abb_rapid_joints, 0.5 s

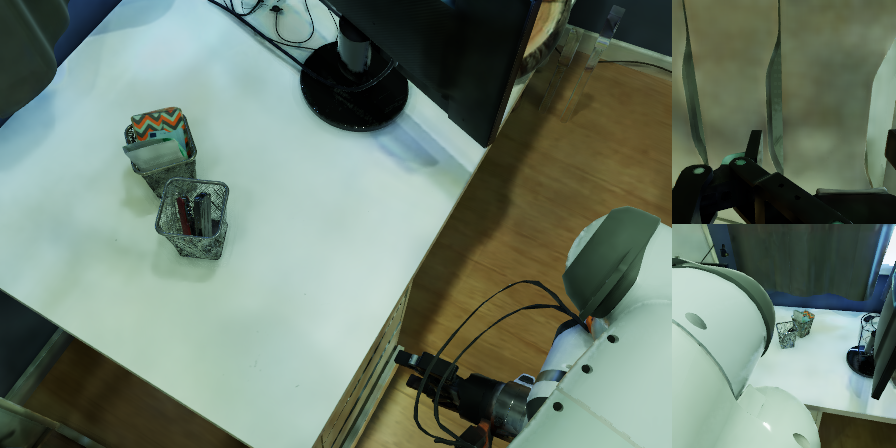R joints -36 70 0 -119 81 111 -99, 351 9 -101, 39 86 -33, 16 29 94, 88. Camera 38 96 1051, 44 3 -90, 7 -100 0
MoveAbsJ [-36.4,70.2,0.3,-119.5,81.4,110.8,-98.6], vmax, fine, tool0;
g_MoveTo 88.0;

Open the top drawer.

MoveAbsJ [-36.9,72.1,2.5,-117.6,83.0,110.5,-99.7], vmax, fine, tool0;
